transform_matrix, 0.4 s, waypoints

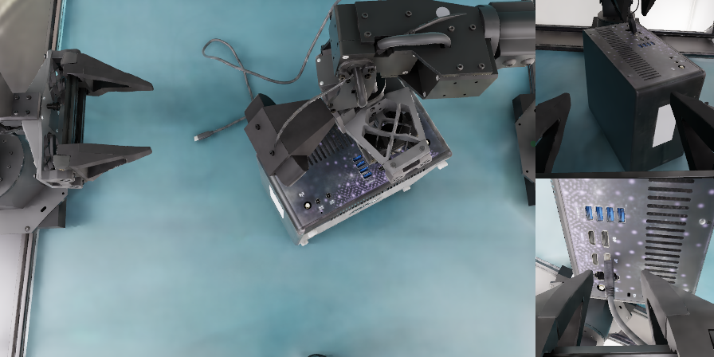R -29 -93 263, -7 -26 -96, 89 41 -18, 31. L -4 177 293, -1 -100 -8, -100 0 4, 70. Camera -185 24 793, 20 2 -98, -4 -100 -3
right matrix: -0.445 0.893 -0.073 -0.029 0.873 0.413 -0.260 -0.093 -0.202 -0.180 -0.963 0.263; gripper: 0.031
left matrix: 0.039 -0.999 -0.008 -0.004 -0.082 0.004 -0.997 0.177 0.996 0.039 -0.081 0.293; gripper: 0.070

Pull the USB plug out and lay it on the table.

right matrix: -0.483 0.875 -0.025 -0.030 0.781 0.418 -0.464 -0.102 -0.395 -0.244 -0.886 0.257; gripper: 0.030
left matrix: 0.039 -0.999 -0.008 -0.004 -0.082 0.004 -0.997 0.177 0.996 0.039 -0.082 0.293
